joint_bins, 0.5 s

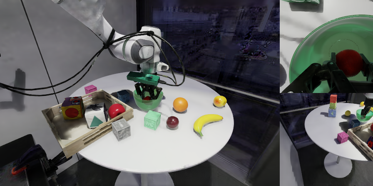R joints -6 38 4 -94 -3 131 -19, 683 -26 32, -2 1 -100, -34 94 1, 43. Camera 259 -419 401, 60 64 -48, 72 -69 -1

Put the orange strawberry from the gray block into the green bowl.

128 128 128 128 128 128 128 6
